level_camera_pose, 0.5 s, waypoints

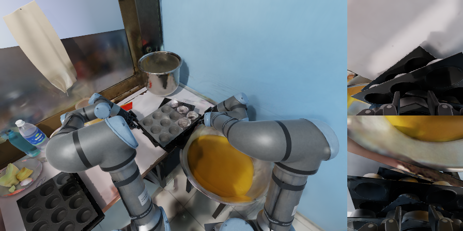R 159 821 711, -62 77 18, -28 0 -96, 40. L -246 818 675, 65 76 2, -4 0 100, 40. Camera 952, -2 73 68, 100 3 0
R540705428438577518472500404040 L438704419565576502496500600040

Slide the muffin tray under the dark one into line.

R537706428438577518472500404040 L441705419565576502497500600040
